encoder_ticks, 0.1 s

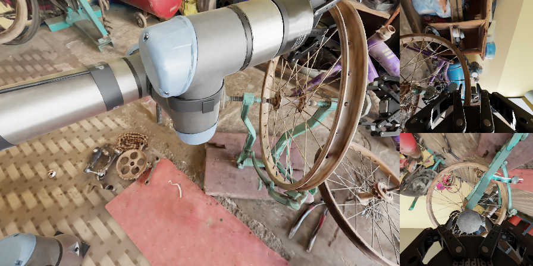R joints -85 -128 -53 -182 170 -37, 587 -263 404, -27 96 0, -80 -22 -56, 87. L joints -123 -103 -85 7 82 -89, 542 -99 621, 76 -65 -2, 0 -3 100, 40. Camera 152 4 751, 54 19 -82, 33 -94 -1
1086,597,1448,-21,3982,1630,87,652,875,1080,2127,2977,1037,40

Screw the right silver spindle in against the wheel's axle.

1086,599,1448,-20,3982,1631,87,651,871,1080,2125,2978,1034,45
